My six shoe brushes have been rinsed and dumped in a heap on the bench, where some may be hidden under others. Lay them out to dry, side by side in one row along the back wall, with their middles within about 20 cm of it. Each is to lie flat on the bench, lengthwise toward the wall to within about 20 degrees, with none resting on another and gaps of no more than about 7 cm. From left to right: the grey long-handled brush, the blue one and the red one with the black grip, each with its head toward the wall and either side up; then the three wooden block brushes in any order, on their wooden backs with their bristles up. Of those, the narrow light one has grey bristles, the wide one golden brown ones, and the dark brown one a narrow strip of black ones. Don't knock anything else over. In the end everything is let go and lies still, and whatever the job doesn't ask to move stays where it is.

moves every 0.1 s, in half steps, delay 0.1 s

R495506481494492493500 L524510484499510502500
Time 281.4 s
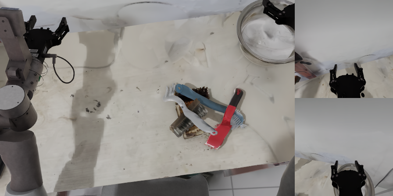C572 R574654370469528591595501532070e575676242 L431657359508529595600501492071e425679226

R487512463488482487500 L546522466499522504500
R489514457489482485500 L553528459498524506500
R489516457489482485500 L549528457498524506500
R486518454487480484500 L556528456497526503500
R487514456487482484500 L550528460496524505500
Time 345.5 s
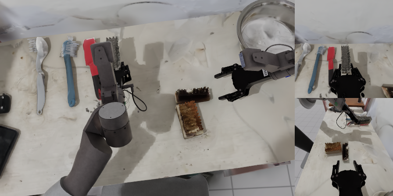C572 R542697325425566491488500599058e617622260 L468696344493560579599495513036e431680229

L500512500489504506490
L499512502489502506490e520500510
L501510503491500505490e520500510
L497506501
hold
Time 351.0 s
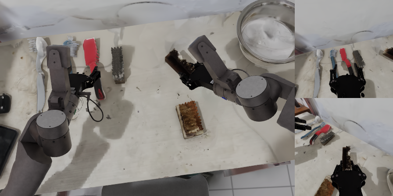C572 R519697340451567556574499567033e614631260 L446689339506558581600499493069e401670220

R471498512501536503490
R473498515499536502490
R470498516499536502490
R478498511501520503490e463540513
R480500507501518503490e465538508
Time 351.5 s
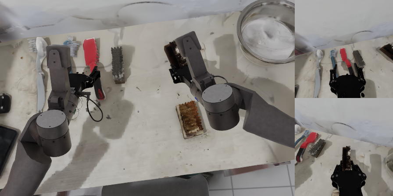C572 R514697344472567569592498540033e604641266 L446689339506558581600499493069e401670220

R492502514500526500490
R481500510499522502490
R486496507499512502490
R491498507499512502490
R493498512502518501490
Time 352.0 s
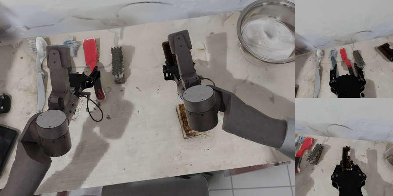C572 R511698346482567572597499525033e596647269 L446689339506558581600499493069e401670220

R487498512502520501490
R486500509500518500490 Le491494505
R491498505499510502490 Le491494505
R495498502
R501498503
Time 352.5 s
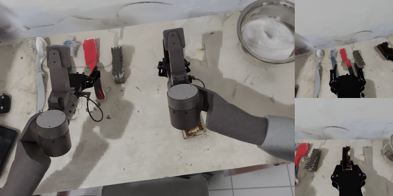C572 R509698348493567574599498511033e588652272 L446689339506558581600499493069e400669221

hold
R501496503
R501496503
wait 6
R500524500
R500548500
R502556494
R500544494
R499528497
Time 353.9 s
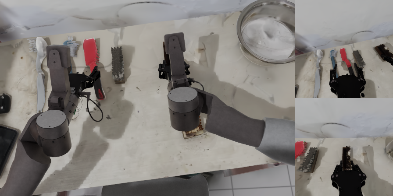C572 R510704349493566575599499511033e587653270 L446689339506558581600499493069e399669221

R499524497
R499514497501500498515
R499508497501500498515e497510492
R499504497500500500513
R500506496
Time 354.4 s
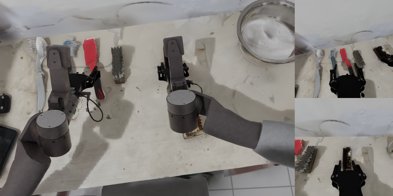C572 R510707349493566575599499510045e587654270 L446689339506558581600499493069e399669221

R499504497
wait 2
R502474484
R504446467
R501434449493494502500
R502440436488490504500
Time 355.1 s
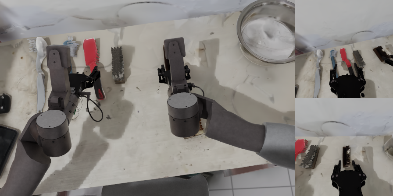C572 R510702343493568573599499511046e589654268 L446689339506558581600499493069e399669221

R511460433485490505524e539492477
R520480433481490503524e542492471
R524494430479492505516
R530492436479494505500
R537494439478496502500
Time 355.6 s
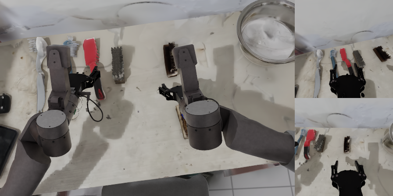C572 R513696328485577562598504518069e597651264 L446689339506558581600499493069e399669221

R538492448480498501500
R526494463487498501500e535464494
R519496469489496500500e530460501
R516496472490494498500
R514496475492494499500
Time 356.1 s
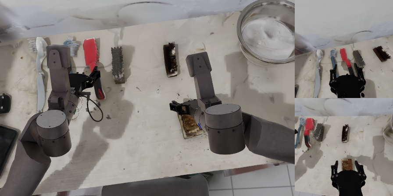C572 R520695314482587546597509521070e607643261 L446689339506558581600499493069e399669221

R511498478494496500500
R509496482494496500500e516470502
R506496485496496500500e515466506
R508496490498498499500
R507498488496498500500
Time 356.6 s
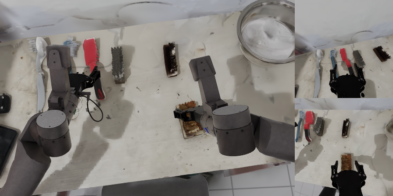C572 R522695309481589540597510524070e610638261 L446689339506558581600499493069e399669221

R506500485494498500500
R506498491e509476506
R503496497e506478507
R504496501
hold
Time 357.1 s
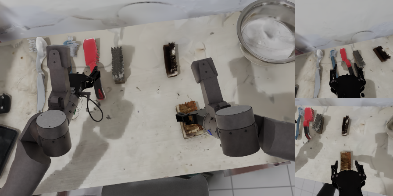C572 R523695307481591538596511525070e612634261 L446689339506558581600499493069e399669221

hold
hold
R494524509
R491542516
R492548514
R494538510
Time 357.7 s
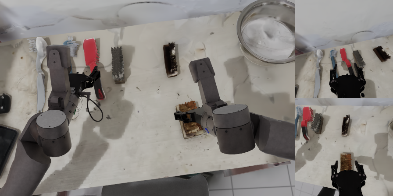C572 R522698308480590538596511525070e611636262 L446689339506558581600499493069e399669221

R494530509e492498510
R495526507e493494512
R498518510
R496516509
R497514507
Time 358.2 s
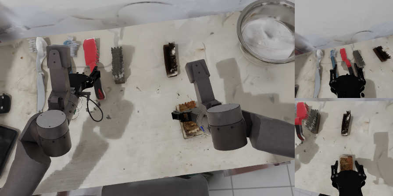C572 R521706311480591538596511525070e609636264 L446689339506558581600499493069e399669221

R496514505
R498514506
R499512504500498500460
R499508502500498500460
R500504500498500499460e499490508
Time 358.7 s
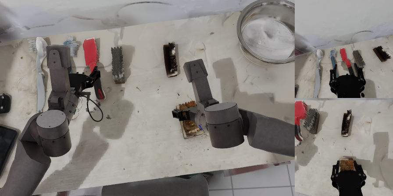C572 R520708312480590538596511525058e608637264 L446689339506558581600499493069e399669221

R500504500498500499460e499490508
R502504501500500500460
R503504499500500500460
R503504499
R503504499
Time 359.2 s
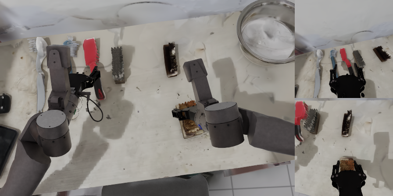C572 R520708313479590538596511525057e608636265 L446689339506558581600499493069e399669221

R503504499
R503504499
R503504499
R503504499
R503504499
R503504499
R503504499
R503478499
R501454498
R486432520
R474428537504502500490
R463442554504502500490
R455458564504502500490e453480554
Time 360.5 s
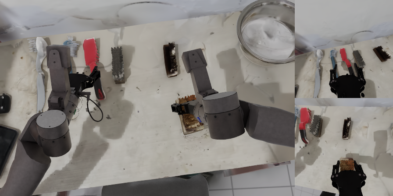C572 R518698315482592536597510524057e605633269 L446689339506558581600499493069e399669221

R459470561e456476551
R459478561505504498490
R456484562504506500490
R455486560502506501490
R456490562502506501490e446480539
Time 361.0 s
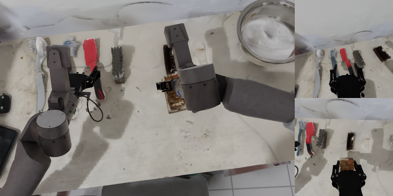C572 R509694328484591538597508521057e595631279 L446689339506558581600499493069e399669221

R454492566504506500490e442478537
R457494565504506500490
R454498561503506499490
R457504560501506496490
R457504554503506497490
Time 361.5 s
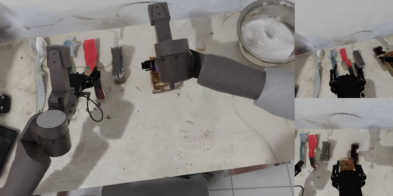C572 R498695344488591539599506515057e579629288 L446689339506558581600499493069e399669221

R473500536
R477502530503502499490
R479504530
R478504528501502498490
R482500523
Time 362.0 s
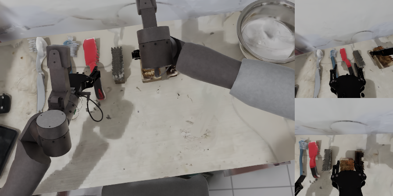C572 R492697352491591540599504512057e568629291 L446689339506558581600499493069e399669221

R484498519
R486498518503502499490
R489500517
R488498515
R490498515501500498490
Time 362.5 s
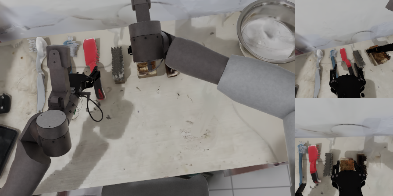C572 R490698356493591540599503511057e563628292 L446689339506558581600499493069e399669221

R490498515
R490496509
R496494505
R497492503
R497494503
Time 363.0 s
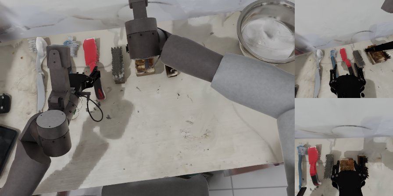C572 R488699358494592540599502511057e559628292 L446689339506558581600499493069e399669221

R497494503
R497494503
R497494503
R497496501
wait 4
R500524500
R500548500
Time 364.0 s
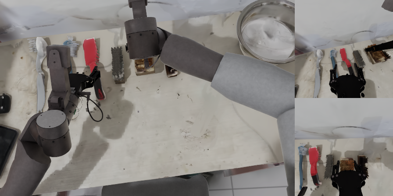C572 R488698358494591541599502511057e559628292 L446689339506558581600499493069e399669221

R503554497
R503542497
R503528499
R503524497
R503514499500500500514
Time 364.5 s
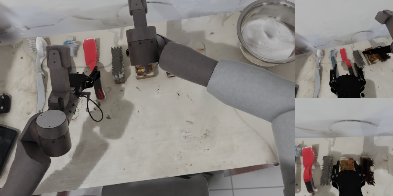C572 R488707358494591541599502511057e558631291 L446689339506558581600499493069e399669221

R503508499500500500514
R503504497500502500512
R503504497
R503504497
R503504499
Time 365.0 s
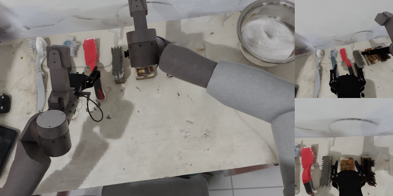C572 R488708358493591541599502510069e558632291 L446689339506558581600499493069e399669221

hold
R502480494
R503456488
R500432489502498501500
R498424488502496501500
R497426492504488501500
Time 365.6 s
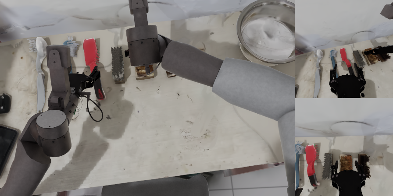C572 R489702356494591540599502510069e561630291 L446689339506558581600499493069e399669221

R497432497505480504500
R501442498505474504500
R500448500505472504500
R499470502504484501500
R501486503
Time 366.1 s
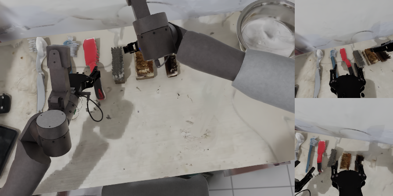C572 R488687354484590541596503529069e569623292 L446689339506558581600499493069e399669221

R500496500
hold
hold
hold
hold
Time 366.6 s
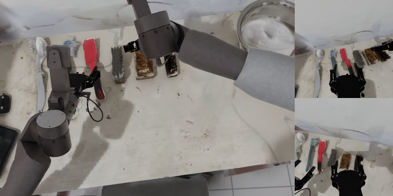C572 R489686354484590541595503530069e569623292 L446689339506558581600499493069e399669221

hold
hold
hold
hold
hold
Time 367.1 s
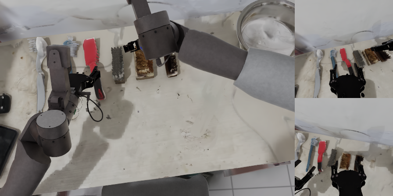C572 R489686354484590541595503530069e569623292 L446689339506558581600499493069e399669221

hold
hold
hold
hold
hold
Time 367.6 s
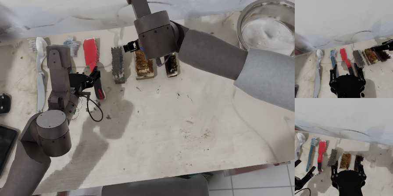C572 R489686354484590541595503530069e569623292 L446689339506558581600499493069e399669221

done
